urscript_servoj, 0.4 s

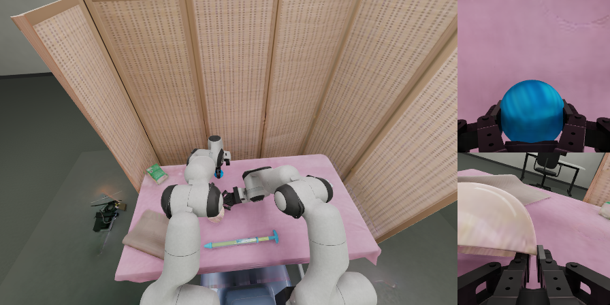R joints 7 46 15 -110 90 118 145, 505 154 54, -9 96 -25, 96 15 25, 7. L joints -9 44 0 -84 0 128 33, 712 141 84, 0 1 -100, -100 -5 0, 51. Camera -57 72 1115, 68 -1 -73, -4 -100 -3
servoj([0.1157, 0.8094, 0.2536, -1.9176, 1.5738, 2.0530, 2.5282]) # right
rq_move(234) # right
servoj([-0.1499, 0.7763, -0.0006, -1.4622, 0.0059, 2.2354, 0.5815]) # left
rq_move(103) # left

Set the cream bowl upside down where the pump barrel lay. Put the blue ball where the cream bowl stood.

servoj([0.1174, 0.8078, 0.2580, -1.9235, 1.6119, 2.0771, 2.5266]) # right
rq_move(255) # right
servoj([-0.1487, 0.7763, -0.0015, -1.4622, 0.0059, 2.2354, 0.5815]) # left
rq_move(223) # left
